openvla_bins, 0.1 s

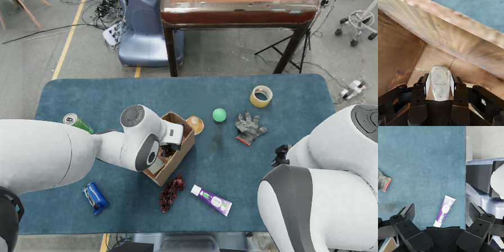R 234 148 531, 1 46 89, -6 89 -46, 85. L -59 75 829, 27 31 91, -17 95 -27, 34. Camera 847, -2 -41 -91

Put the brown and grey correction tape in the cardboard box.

128 128 128 128 128 128 255 128 128 128 128 128 128 0
